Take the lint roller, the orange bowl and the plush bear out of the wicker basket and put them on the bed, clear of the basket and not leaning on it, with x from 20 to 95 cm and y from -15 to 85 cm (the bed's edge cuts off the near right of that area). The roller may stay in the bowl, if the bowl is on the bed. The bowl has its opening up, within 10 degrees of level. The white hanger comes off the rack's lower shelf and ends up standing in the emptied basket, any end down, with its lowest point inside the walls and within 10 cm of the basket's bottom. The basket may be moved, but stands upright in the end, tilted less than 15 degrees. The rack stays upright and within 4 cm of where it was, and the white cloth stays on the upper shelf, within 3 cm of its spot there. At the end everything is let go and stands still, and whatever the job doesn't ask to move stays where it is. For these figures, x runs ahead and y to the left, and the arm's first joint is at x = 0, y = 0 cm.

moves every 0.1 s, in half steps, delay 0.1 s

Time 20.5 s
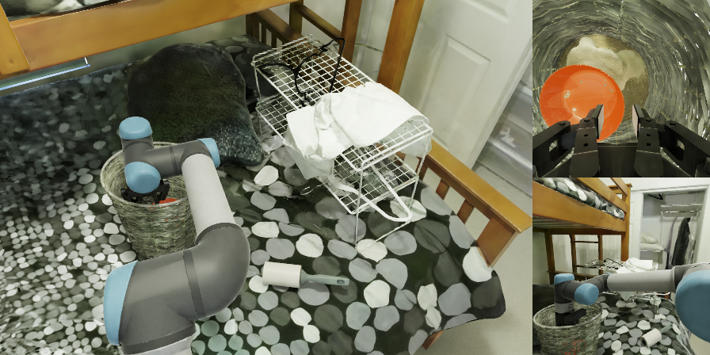C548 R413748442492599493406490467033

hold
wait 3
R497506500
R497514500
R494524500
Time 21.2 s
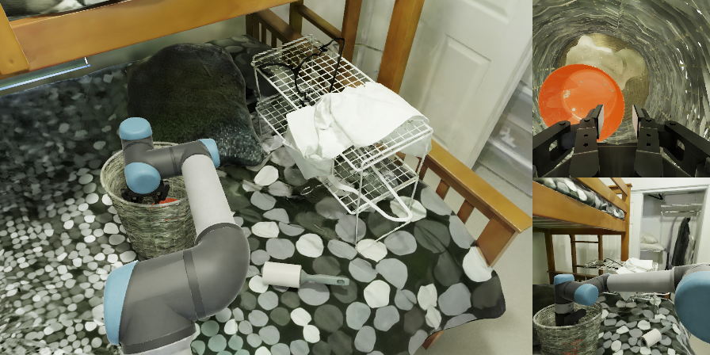C548 R413748442492599493406490467033

R493532501
R492540500
R490544498
R492544497
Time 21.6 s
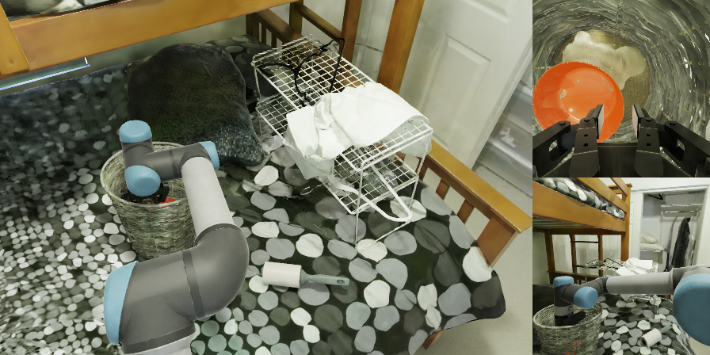C548 R412751442492599494406491467033

R493542495
R496534496
R497528494
R499520496
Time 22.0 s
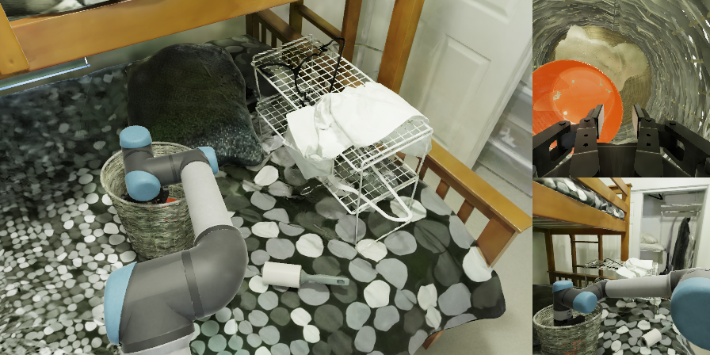C548 R411755442492599494406491467033

R499516496
R499512496497500500467
R500510497497500500467
R500508497499500501467
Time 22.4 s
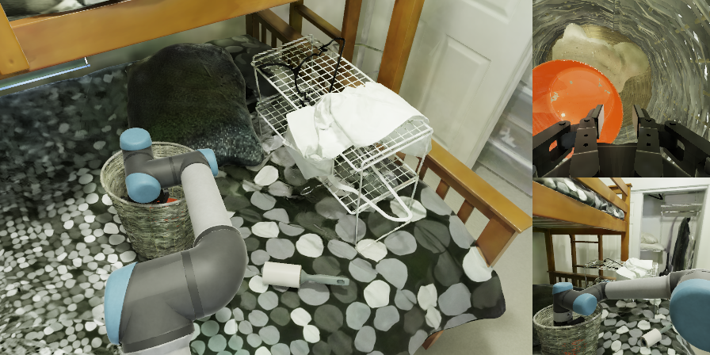C548 R411757442492599493406491467033

R500504497
R500502497499500501482
R501502499499500501493
R501500499499500501493
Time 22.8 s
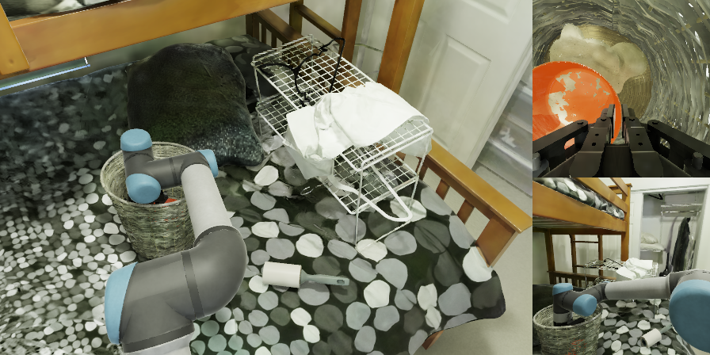C548 R410758442492599493406490467008

R501500499500500500493
R506480500
R507462502503498500493
R512432505506498500493
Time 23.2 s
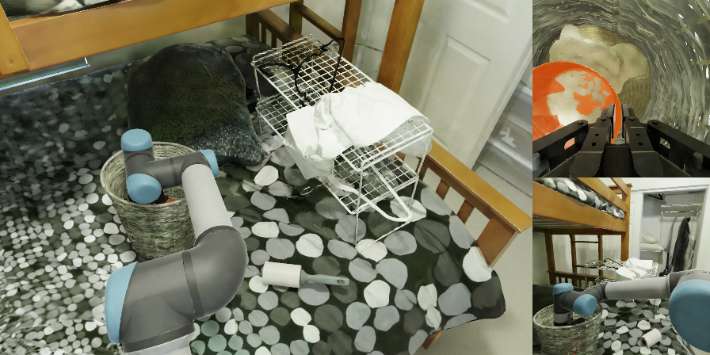C548 R411758442491599493406489467007

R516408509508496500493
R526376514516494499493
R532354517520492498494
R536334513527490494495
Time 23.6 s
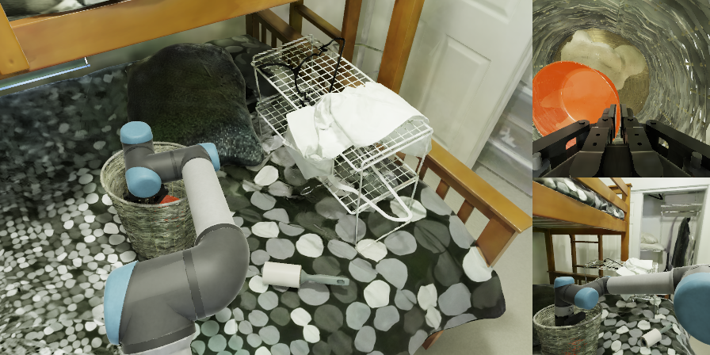C548 R412749442491599495407490465005

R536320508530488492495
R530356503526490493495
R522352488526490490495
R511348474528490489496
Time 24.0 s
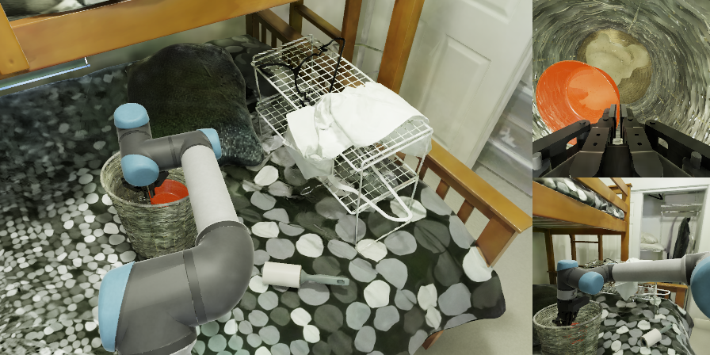C548 R416731443494600505408496460003

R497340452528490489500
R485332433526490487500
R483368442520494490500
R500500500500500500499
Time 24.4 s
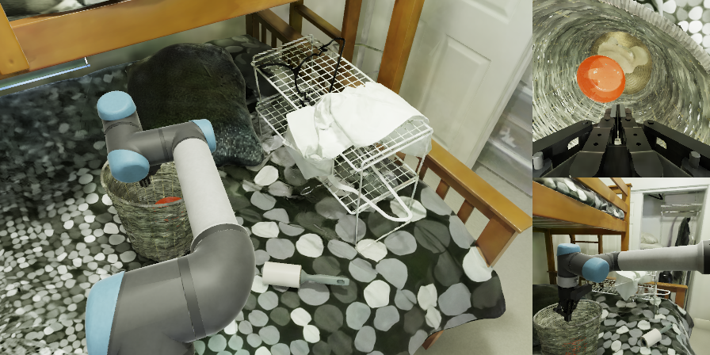C548 R417714439498599515410505457001

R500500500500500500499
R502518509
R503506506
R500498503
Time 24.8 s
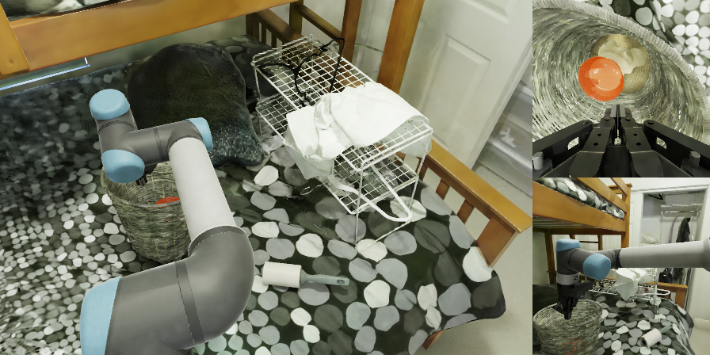C548 R416712437499599515410505456001

R500496503
R500496503
R500496503500500500532
R500496503500500500532
R500496503500500500532
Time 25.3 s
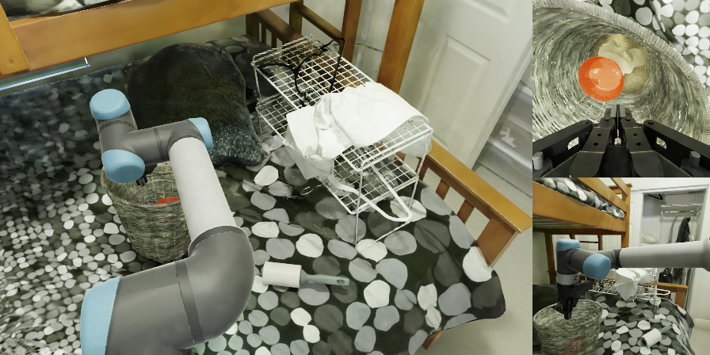C548 R416712437498599515410505456001

R501498501500500500532
R501500501500500500518
hold
hold
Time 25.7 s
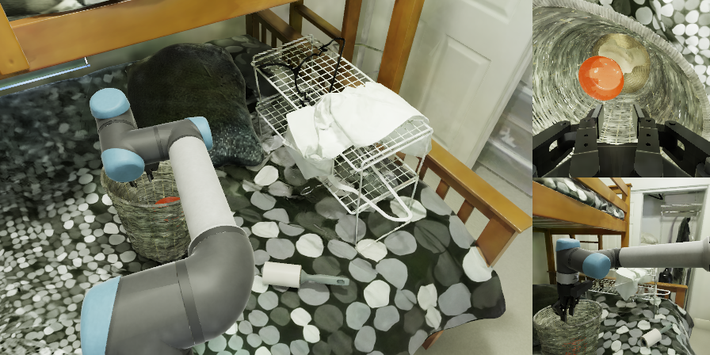C548 R416712438498599515410505456033

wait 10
R497522505497502500500
R492576518489506499500
R486646529476512500500
R482708537466518501500
R483738534462522499500
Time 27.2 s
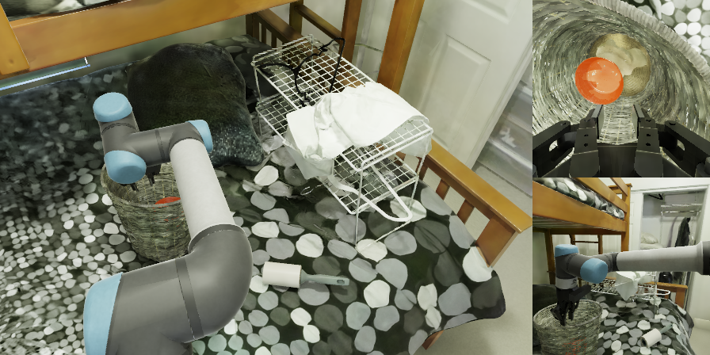C548 R416720439499599511409504458033

R486714526465520499500
R492654515476514500500
R497594508486510499500
R498548504492506500500
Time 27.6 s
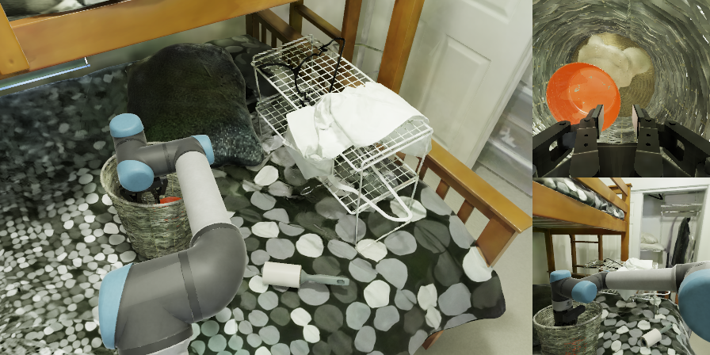C548 R414745443499600497406498465033

R500522503
R500508503
hold
hold
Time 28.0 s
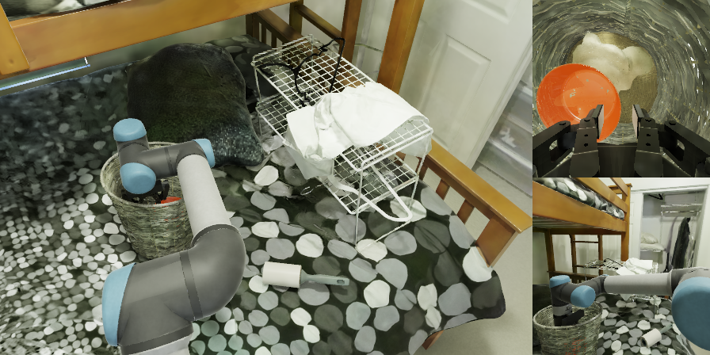C548 R414750443499600494406497466033

hold
hold
hold
hold
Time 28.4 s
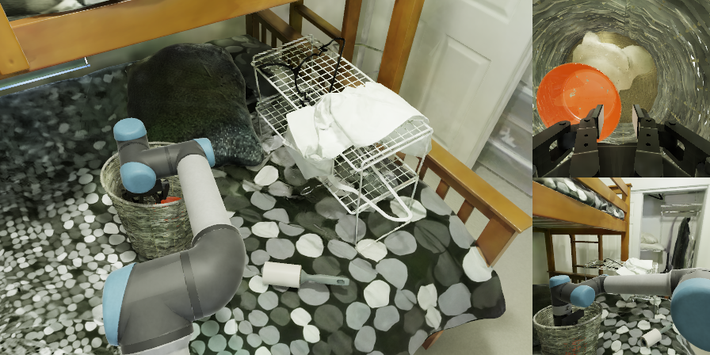C548 R414750443499600494406497467033

hold
R500512500
R499524501501498501500
R499534501
R499544501
R500540500
R500540500
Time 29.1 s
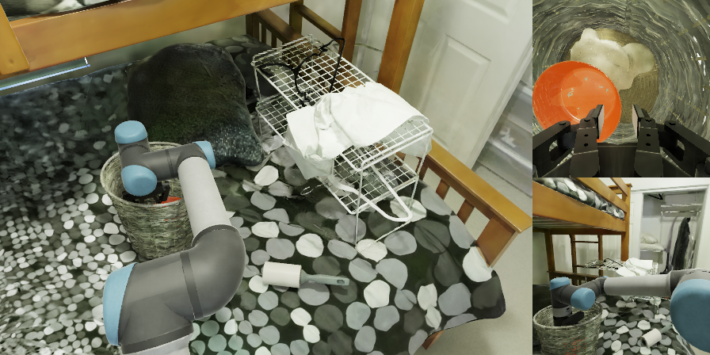C548 R414752444499600495406497466033

R500538497
R500534497
R500530497
R500524497
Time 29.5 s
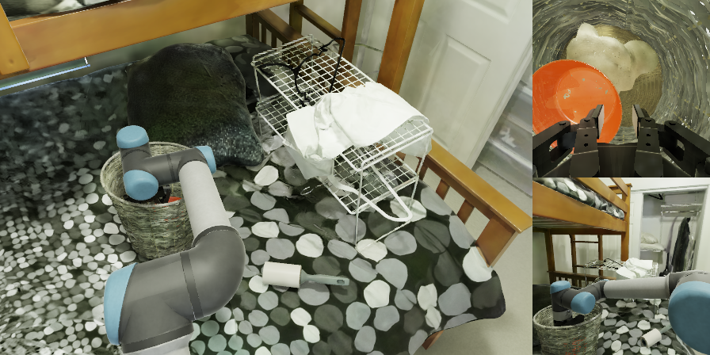C548 R413756444499600495406497466033

R500518497
R500514497500500500467
R500510497500500500467
R500508497500500500467
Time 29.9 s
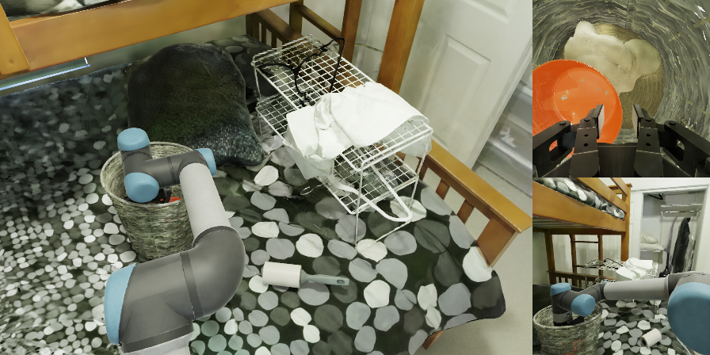C548 R413758444499600495406497466033

R500506497
R500502497500500500482
R499500499500500500494
R499498499500500500493
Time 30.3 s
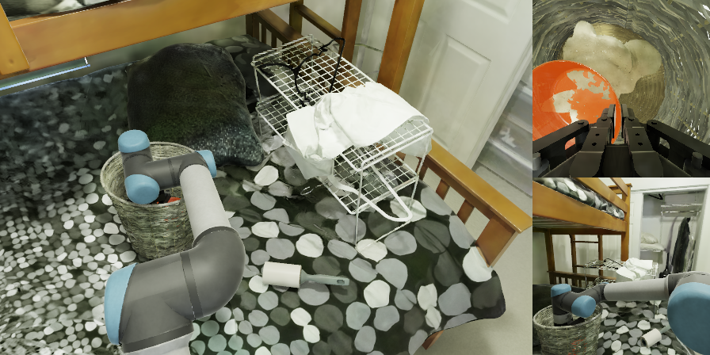C548 R414759444499600495406497466007

R500496500500500500494
R499476499
R499458496501498501494
R500428497503496503494
R501404499505496503494
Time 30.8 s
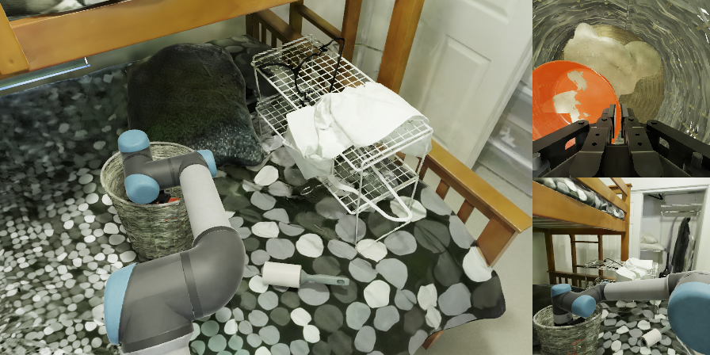C548 R414758443499600495406497466006

R505374503510492499495
R512350508514490495500
R519330510522486488500
R515360508520488490496
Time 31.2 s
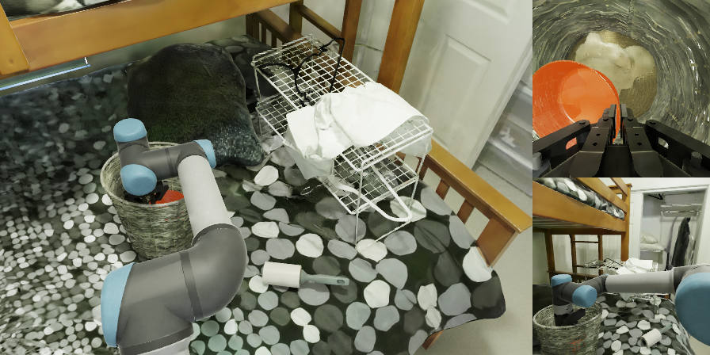C548 R414746443499600497407498464005

R517350507526486484496
R512344489529486479496
R509332474534484475496
R500326449534484472496
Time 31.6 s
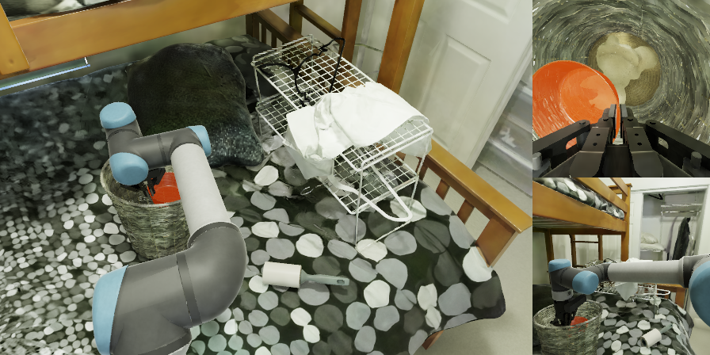C548 R416729443505600507409508459005

R497364455528488477496
R489366437525490477496
R483372421524492479496
R474366402522494480496
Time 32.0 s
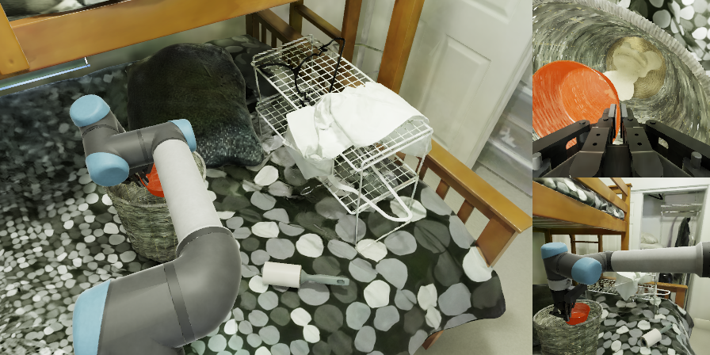C548 R416712438515597519413522455005

R468364386521496481496
R474392408515498487496
R471394402513498488496
R469394393512498489496
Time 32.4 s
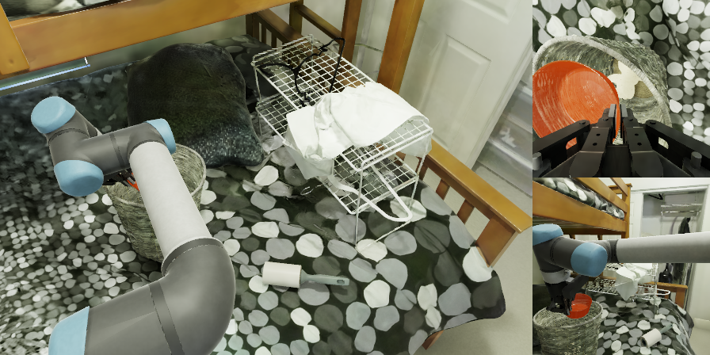C548 R413699426522594527416532456005

R463388380512500489496
R458384369512500489496
R466408396509500492496
R465408392507502493496
